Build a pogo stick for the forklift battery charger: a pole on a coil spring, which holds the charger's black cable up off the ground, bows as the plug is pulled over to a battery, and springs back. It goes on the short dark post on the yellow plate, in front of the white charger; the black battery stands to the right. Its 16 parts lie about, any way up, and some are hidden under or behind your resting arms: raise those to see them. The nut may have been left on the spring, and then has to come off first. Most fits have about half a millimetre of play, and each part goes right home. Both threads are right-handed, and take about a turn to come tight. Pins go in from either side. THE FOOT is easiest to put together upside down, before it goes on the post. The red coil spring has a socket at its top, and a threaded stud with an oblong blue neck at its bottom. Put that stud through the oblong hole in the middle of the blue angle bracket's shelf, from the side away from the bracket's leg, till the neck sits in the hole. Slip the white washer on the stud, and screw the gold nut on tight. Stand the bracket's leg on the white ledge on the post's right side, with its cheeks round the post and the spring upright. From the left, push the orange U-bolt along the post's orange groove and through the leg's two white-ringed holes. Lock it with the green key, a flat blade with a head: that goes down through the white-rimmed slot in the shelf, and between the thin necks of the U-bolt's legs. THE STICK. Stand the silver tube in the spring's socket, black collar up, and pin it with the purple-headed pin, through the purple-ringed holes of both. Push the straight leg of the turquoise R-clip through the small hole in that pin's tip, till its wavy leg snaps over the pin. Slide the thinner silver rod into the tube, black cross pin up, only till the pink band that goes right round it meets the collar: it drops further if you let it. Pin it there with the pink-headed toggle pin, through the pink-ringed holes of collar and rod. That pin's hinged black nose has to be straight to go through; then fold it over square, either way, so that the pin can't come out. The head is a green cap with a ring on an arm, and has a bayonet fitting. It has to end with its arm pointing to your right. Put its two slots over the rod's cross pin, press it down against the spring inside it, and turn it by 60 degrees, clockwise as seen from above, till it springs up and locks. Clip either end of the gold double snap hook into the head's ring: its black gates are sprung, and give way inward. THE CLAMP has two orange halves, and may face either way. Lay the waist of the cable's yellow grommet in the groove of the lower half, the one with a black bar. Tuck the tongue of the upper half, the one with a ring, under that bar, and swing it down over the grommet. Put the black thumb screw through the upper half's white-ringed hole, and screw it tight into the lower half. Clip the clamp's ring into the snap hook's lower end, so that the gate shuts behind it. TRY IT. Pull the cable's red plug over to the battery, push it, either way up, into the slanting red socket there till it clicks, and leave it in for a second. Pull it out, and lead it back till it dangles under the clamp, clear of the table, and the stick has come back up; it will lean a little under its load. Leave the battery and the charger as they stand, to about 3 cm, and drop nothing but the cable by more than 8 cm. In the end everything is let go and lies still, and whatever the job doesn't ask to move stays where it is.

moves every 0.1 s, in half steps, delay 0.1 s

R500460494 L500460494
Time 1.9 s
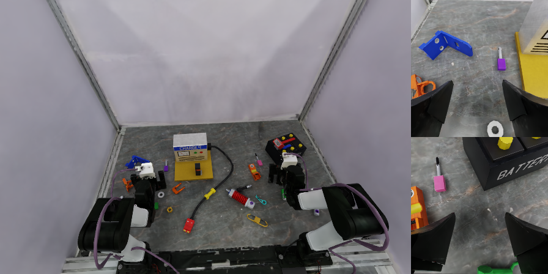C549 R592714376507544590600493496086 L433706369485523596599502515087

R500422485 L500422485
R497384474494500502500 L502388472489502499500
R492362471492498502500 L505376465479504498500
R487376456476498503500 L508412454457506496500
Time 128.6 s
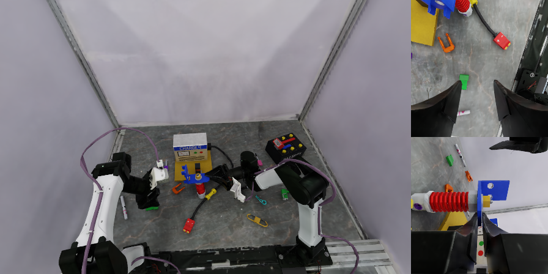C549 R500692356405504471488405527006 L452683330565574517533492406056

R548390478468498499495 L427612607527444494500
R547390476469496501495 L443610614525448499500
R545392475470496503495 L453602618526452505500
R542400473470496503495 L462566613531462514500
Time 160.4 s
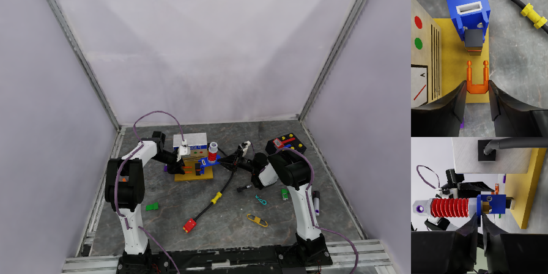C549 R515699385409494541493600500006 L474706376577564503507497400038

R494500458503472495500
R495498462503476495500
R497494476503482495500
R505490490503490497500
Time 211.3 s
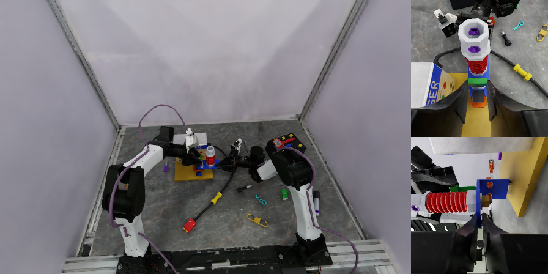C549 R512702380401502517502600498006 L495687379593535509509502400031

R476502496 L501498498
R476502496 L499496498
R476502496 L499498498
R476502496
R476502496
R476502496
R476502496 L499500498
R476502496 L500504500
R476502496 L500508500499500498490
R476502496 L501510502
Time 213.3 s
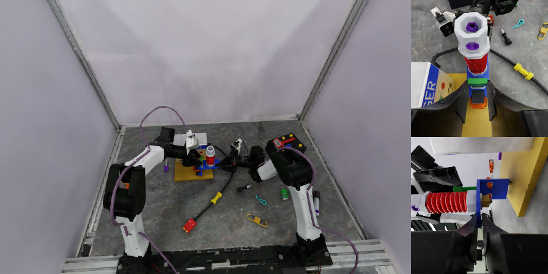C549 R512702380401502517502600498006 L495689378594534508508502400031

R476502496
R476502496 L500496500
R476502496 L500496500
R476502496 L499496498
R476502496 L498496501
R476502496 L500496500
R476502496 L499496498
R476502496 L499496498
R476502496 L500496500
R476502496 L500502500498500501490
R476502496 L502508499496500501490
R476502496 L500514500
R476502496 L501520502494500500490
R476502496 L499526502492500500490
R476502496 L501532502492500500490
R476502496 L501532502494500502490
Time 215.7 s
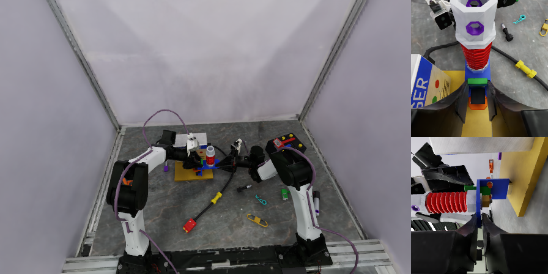C549 R512702380401502517502600498006 L495695379593535507508499400031

R476502496 L500516500
R476502496 L500510500
R476502496 L500504500
R476502496
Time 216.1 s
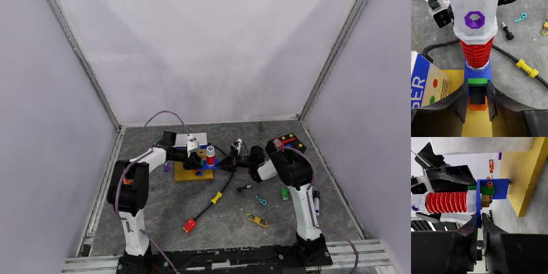C549 R512702380401502517502600498006 L495697379593535507508498400031

R476502496
R476502496
R476502496
R476502496
R476502496
R476502496
R485502498 L500502500500500500516
R496502499 L500502500500500500516
R493502498502500499521 L468470497500494500515
R493500498502500499521 L434440496498490501500
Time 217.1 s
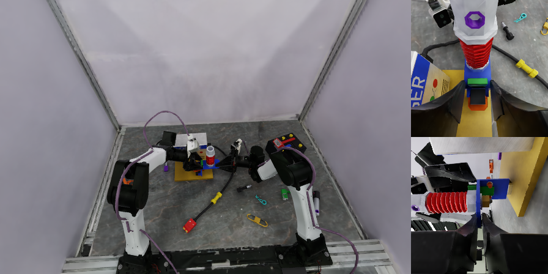C549 R512702380401502517502600497007 L495697379593535507508498400045

R535500498503504497519 L409440495498470501500
R584492503510508497500 L395438497504454501500
R596480493516524489500 L404446499511442501500
R592460488524538483500 L419454509515436502500
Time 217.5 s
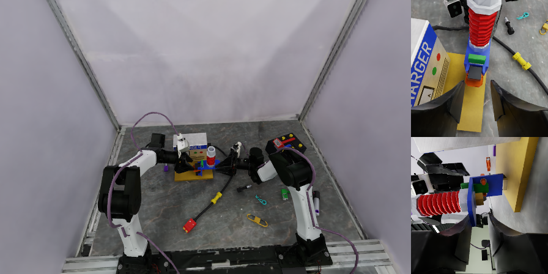C549 R514705378402506518504599490026 L483695376591537518523491403046

R579450479530548475500 L429464522517432501500
R567446481537550469500 L430470531518430503500
R575456485535550461506 L430474537520426503500
R583470486529550456506 L430472539520424505500
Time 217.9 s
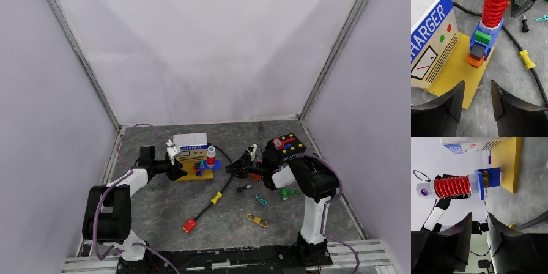C549 R525698372409516538514599492027 L473697371581541543550490414046

R596480485523548450507 L433476540522422504500
R605490480516546446500 L434478540522422504500
R619500478510544441500 L436484544522422504495
R631510477503542437500 L440488544522422504495
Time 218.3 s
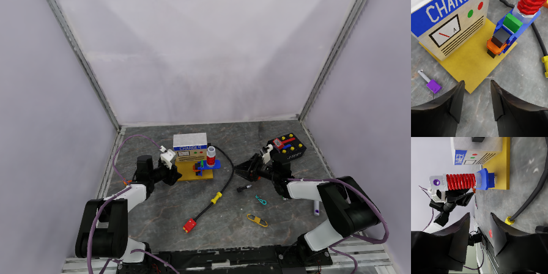C549 R533692367421527555530595496034 L466701371563544564574492433046

R642526472494538435500 L437492549524422504500
R646538464486532431500 L434494552526420505500
R649542461480526431506 L428502560526418505500
R650532463478520431506 L425512563524418504500
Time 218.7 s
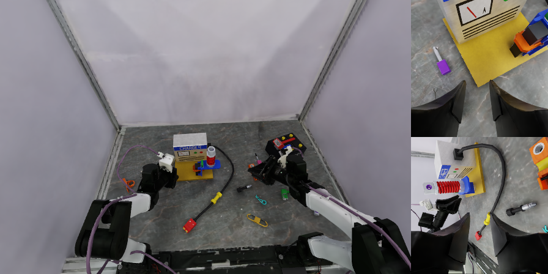C549 R553690362446548569555582485035 L459710372533547582593497464042

R653522466477514434507 L420518569524416504500
R652520464475508434500 L415516574526416503500
R653526460472502437500 L432494561526436503500
R500500500500500500500 L500500500500500500500
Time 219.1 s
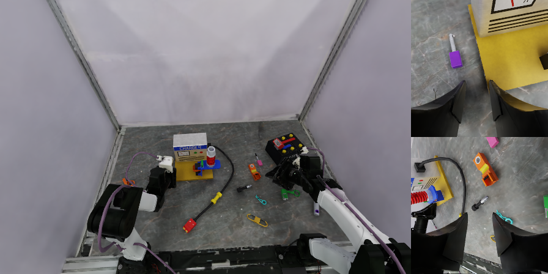C549 R574693356471570565573560468042 L454717375513547587599499486042

R500500500500500500500 L500500500500500500500
R477496509506496507500 L513500471490516501500
R512492513506502500500 L506504477491510505500
R518490518508504500500 L500502492495506506500
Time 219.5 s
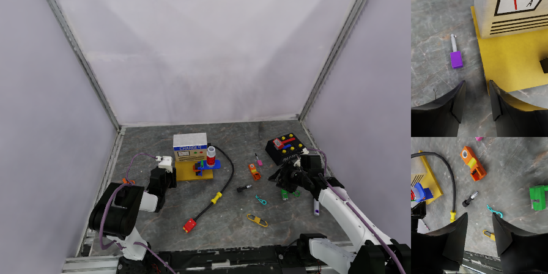C549 R575695353473575560576555465042 L454717376512545588599496489042

R514488519510502499500 L496502495495504506500
R514488519510502499500 L496502495497504505500
R514486521511502501500 L496502495495504506500
R512486519511502501500 L498502494497504505500
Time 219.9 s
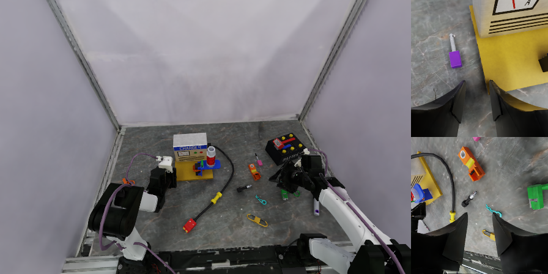C549 R576695353474576560575555464042 L455717376513546588599497488042

R507488519510500499500 L497502497
R500490515510498499500 L496502499
R496492509506496500500 L496502499
R497494505 L496502499
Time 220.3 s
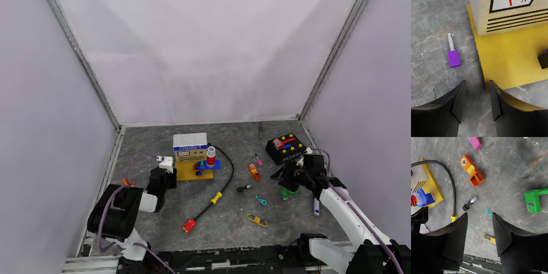C549 R578694355475574563574556464042 L455717375514546588599498485042

L496502499
L496502499
L496502499
L496502499
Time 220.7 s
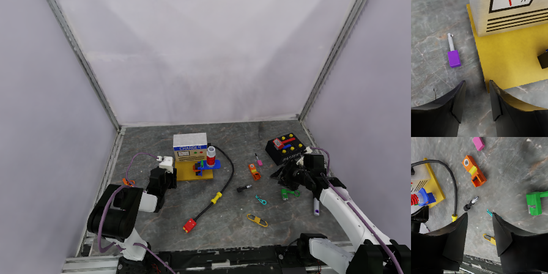C549 R577693356474573564575557466042 L455717375514546587599498485042

L496502499
R530510496490498493500 L484484515495488504500
R558518492480496487500 L473466529491480505500
R563520488477494486500 L468460534491476505500
R569528478470490484500 L457476546493468506500
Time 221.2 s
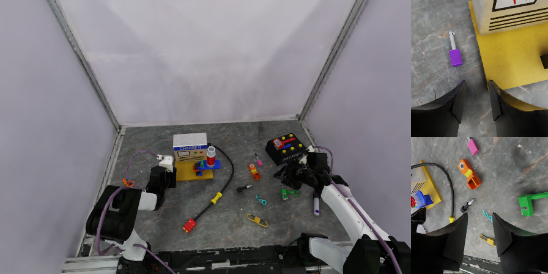C549 R583694357477575562576553463042 L453717375511551585599499488042

R566532468468484484500 L453490555499464504500
R560530468469484486500 L461490559505468503500
R563530467466484485500 L474482555512476499500
R564532463464482483500 L488470545515484496500
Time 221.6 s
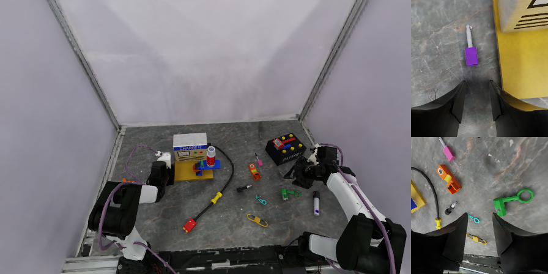C549 R595697356482583552581543460042 L447720378497559580600505500042

R559526466467484487500 L495470535515488496500
R569530464466486483500 L498470536515490496500
R574532460463486481500 L498470536515490496500
R564528463466488483500 L500470535515492496500
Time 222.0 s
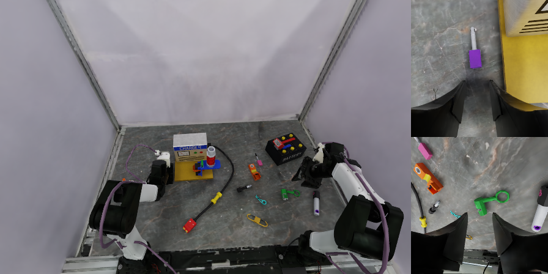C549 R605700355485590541586533460042 L446720378495559580600505502042

R570530461463488481505 L501470533515494496500
R573530458461488482505 L504472528515496496500
R558522462466490485500 L505472524515498496500
R560522462465490485500 L506476519512500497500
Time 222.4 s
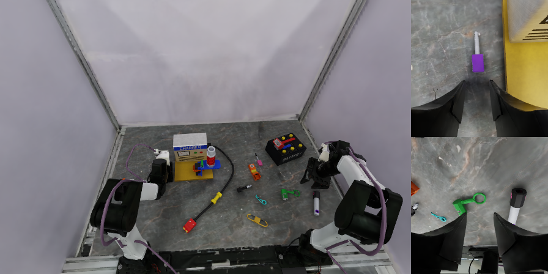C549 R616704353491595529590520461046 L445719381492558581600505506042

R557522459465490485500 L506484515508502498500
R542516465470492490500 L505490509
R545520462470494490500 L505496503
R539518462470494490500 L503502497
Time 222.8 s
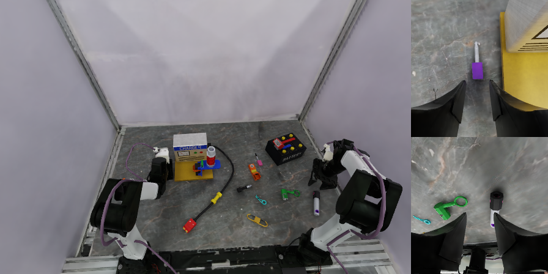C549 R625706352496598519592511463046 L446716383492554584600503507042

R540516466470494490500 L503504497
R530514468475496493500 L501504496
R516518468480496495500 L503504495
R504520470483498499500 L503502497
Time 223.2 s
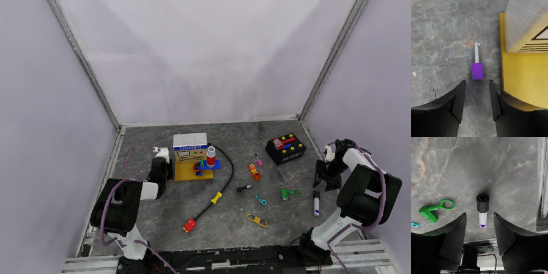C549 R631708351500599512593504464046 L446716383492554584600503507042

R500524473485498498500 L501502496
R499530473485500500500 L499504496
R497534474485500500500 L499502496
R494536473484500501500 L499502496
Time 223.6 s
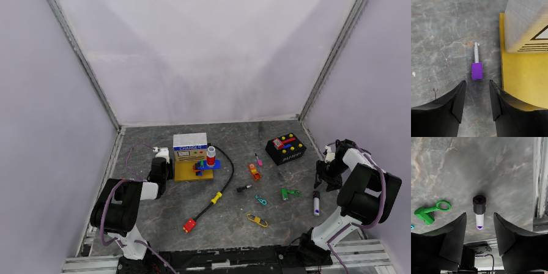C549 R632709351502599512594503466046 L446716383493554584600503507042

R493538469484502503500 L499502496
R491534467484502503500 L499502496
R491528467484502503500 L499502496
R491522467486502502500 L499502496
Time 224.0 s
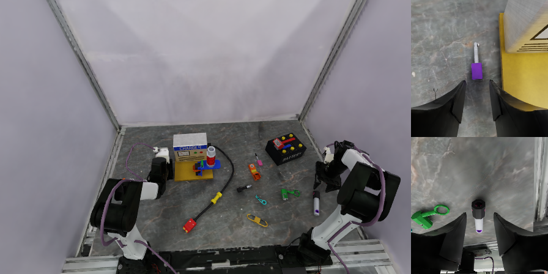C549 R633712352502599511594502466046 L446716383493554584600503506042

R491520467486500502500 L499502496
R491520467484500503500
R490520465484502503500
R489516470486502502500
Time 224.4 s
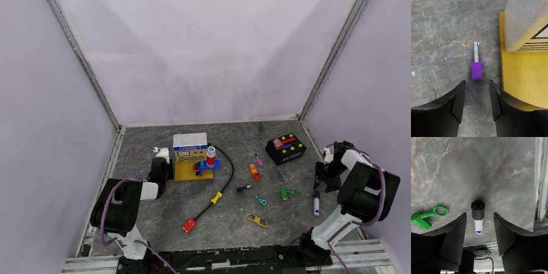C549 R633713351502599511594501466046 L446717383493554584600503506042

R490512474488502503500
R493504483492502502500
R496500493
R497500497
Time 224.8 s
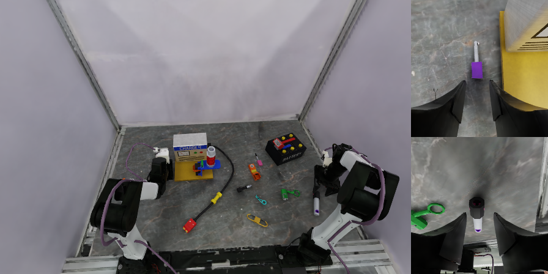C549 R632715348502600505594500466046 L446717383493554584600503506042

hold
hold
hold
hold
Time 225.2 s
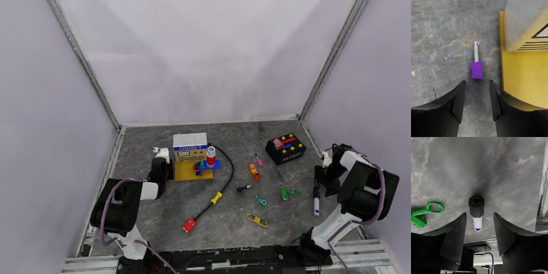C549 R632715347501600504594500466046 L446717383493554584600503506042

hold
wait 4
R499510504506500498500 L500512506501496498500
R499518504508502498500 L498518513503494497500
R499520504510502499500 L498520513503494497500
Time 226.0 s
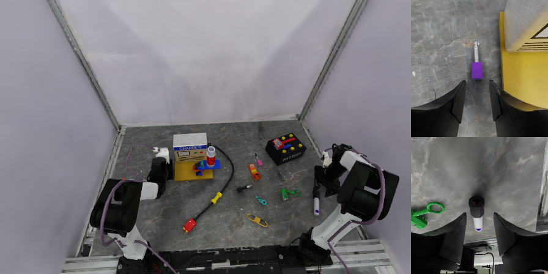C549 R631715347501600504594500465046 L446716383493554584600503506042

R502518508510502499500 L499526517503492495500
R506514515512502497500 L497524518503492495500
R506512515512502497500 L497522520503492495500
R506510513510502497500 L495516520503492495500
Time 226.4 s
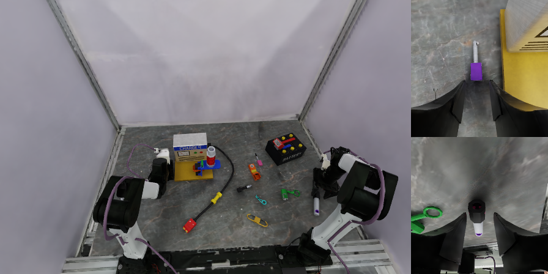C549 R631719347502600505593500464046 L446719384493554584600503507042

R503510512508502498500 L496512522505492496500
R503512512508502500500 L495514524505492496500
R503516510506500500500 L495518524503492497500
R502514508 L493518521501494498500
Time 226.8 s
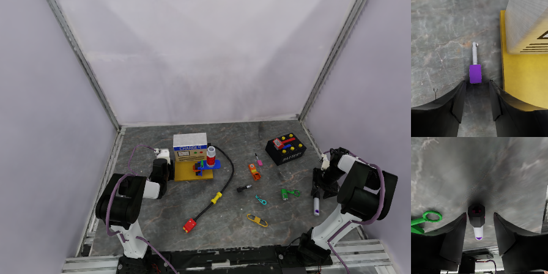C549 R632720347503600507593500464046 L446720385493552585600502507042

R502512506 L492518517499494498500
R502506506 L493518510498494499500
R502504506 L493518510496494499500
R502504506 L494518508495494497500
